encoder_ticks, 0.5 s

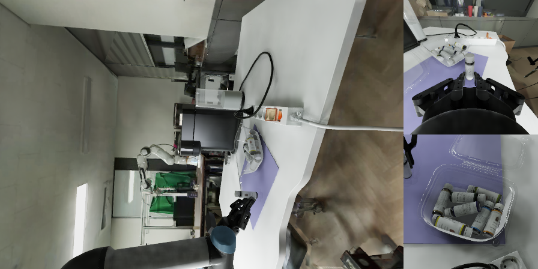R joints -168 -52 132 -180 -149 77, 456 17 45, 26 -82 -51, -95 -31 1, 22. Camera -27 -500 283, 87 48 -9, -6 -8 -99
133,1454,3553,-4,357,2927,22

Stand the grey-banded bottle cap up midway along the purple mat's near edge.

137,1492,3551,-38,351,2938,5
